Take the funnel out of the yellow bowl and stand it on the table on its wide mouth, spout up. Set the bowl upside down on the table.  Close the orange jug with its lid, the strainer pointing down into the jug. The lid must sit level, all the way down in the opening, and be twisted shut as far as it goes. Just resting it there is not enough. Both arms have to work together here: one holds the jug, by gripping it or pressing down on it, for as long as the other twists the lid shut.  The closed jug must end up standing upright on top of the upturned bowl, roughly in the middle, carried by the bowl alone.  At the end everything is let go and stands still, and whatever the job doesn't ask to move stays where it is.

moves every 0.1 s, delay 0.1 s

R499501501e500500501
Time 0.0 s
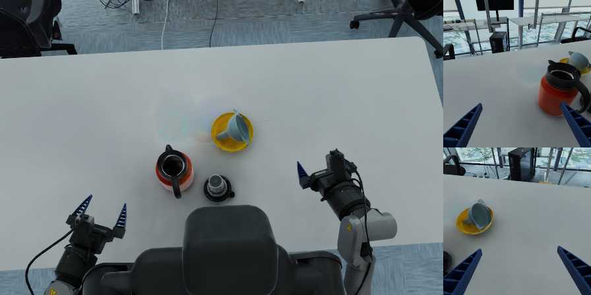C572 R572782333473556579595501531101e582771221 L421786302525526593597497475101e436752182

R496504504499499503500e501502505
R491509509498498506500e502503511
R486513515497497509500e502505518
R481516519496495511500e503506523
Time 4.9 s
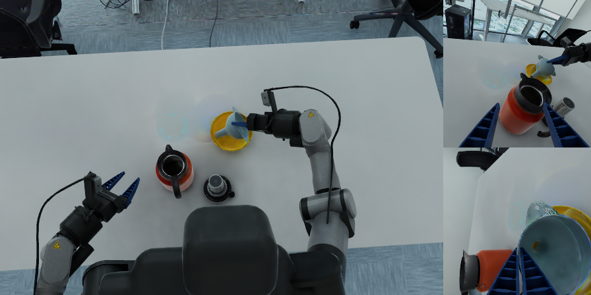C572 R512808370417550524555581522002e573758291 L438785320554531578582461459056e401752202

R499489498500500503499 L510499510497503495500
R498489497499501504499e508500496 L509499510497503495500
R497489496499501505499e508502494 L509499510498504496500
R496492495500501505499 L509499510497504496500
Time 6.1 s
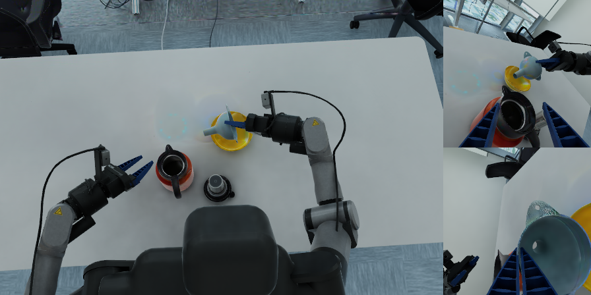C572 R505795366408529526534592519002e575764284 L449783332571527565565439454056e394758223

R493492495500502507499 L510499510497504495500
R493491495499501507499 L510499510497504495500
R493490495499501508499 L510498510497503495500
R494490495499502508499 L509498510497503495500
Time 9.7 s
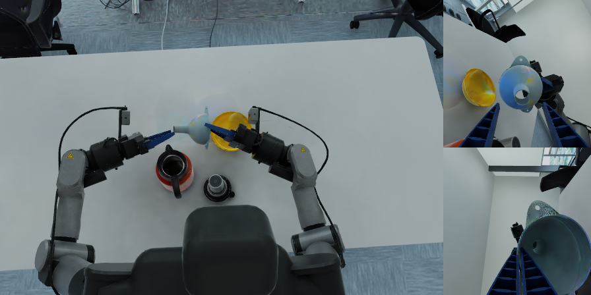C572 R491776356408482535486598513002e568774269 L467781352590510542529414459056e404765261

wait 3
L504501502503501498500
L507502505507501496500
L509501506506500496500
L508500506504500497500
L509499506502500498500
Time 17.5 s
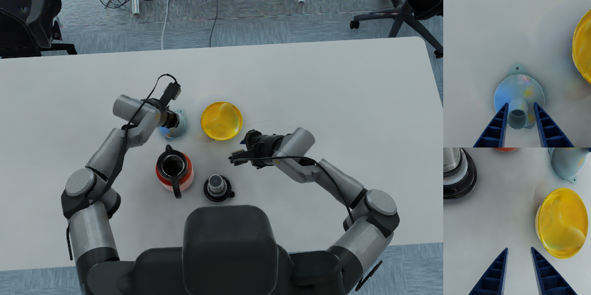C572 R521821353457585529470456585030e595749284 L460822382521591537587500451043e424743298

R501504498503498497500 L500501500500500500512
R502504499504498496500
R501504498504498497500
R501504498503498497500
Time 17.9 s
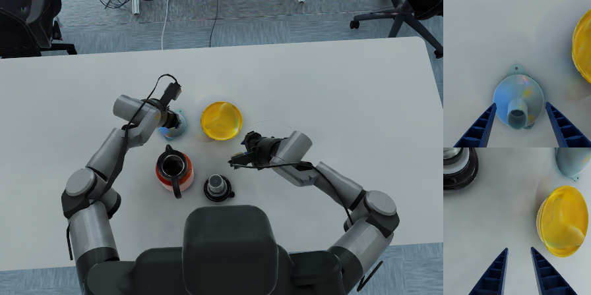C572 R522823353461585534465452580030e595749284 L460822381521591537587500451064e424743298

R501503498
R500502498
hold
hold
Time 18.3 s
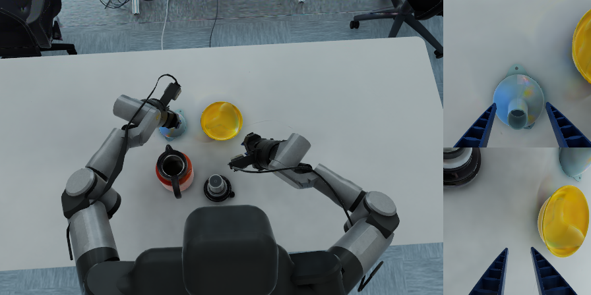C572 R523823353462586535463452579030e595750284 L460823382521591537587500451064e424743298

hold
R496501503501500499500 L500496500500500500508
R492501507501500498500 L500492500500500500508
R489500510501500497500 L500490500
R490499512502500497500 L500489501
R490499512502500497500 L500488501
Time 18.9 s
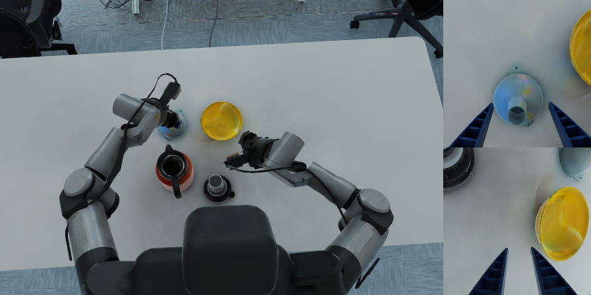C572 R519824356465586536461452579030e591751286 L460820381521591536587499451072e423742298

R490499511501501497500 L500488501
R489500511501501498500 L500488501
R490502511502500498500 L500488501
R492504511 L502488501
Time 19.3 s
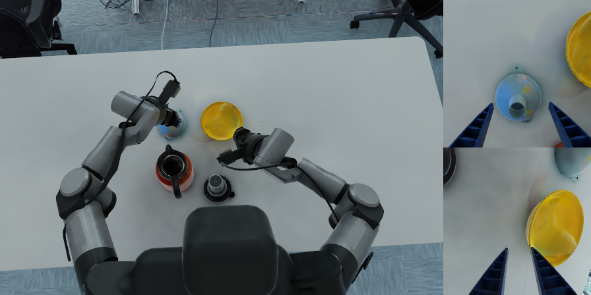C572 R515825360469587538460451578030e585752289 L460816381521591536587500451072e421741298

R491504511501501498500 L503489500499500498500
R492506511 L504490499499500497500
R492508508501500499500 L504490498499500497500
R496510508 L506491496499501496500
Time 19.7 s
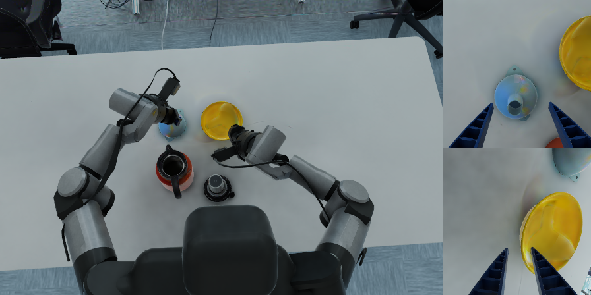C572 R512828363471587540460451578030e580754292 L461812381523591535587496451072e420740298

R495511507 L506492496498501496500
R496511507 L505493496498500496500
R496511506 L506493496498500496500
R498506504 L506493496498500495500
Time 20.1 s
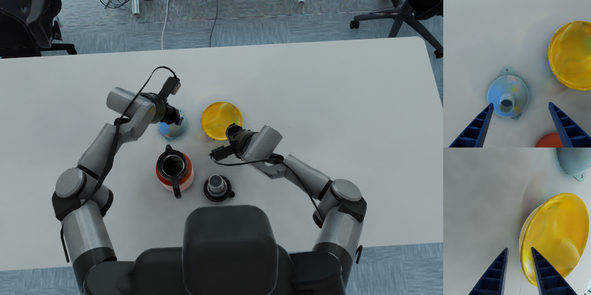C572 R511832365471587540460451578030e577755292 L464810379528590533587491451072e419740298

R499502502 L506494495498501495500
R499499502500500500470 L506494495498501496500
R499499501500500500470 L507494495498500495500
R499499501500500500484 L507494495499500495500
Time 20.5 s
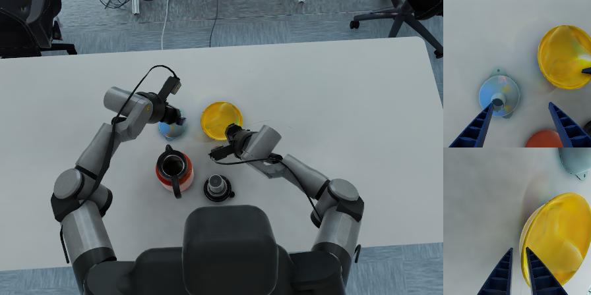C572 R510833366471587540460451578003e576755292 L467807377535588530585483451072e419740297

L506495495498501495500
R500494501 L507495494498501495500
R500488500 L507495495498500495500
R500484501500500501498 L507495494498500495500
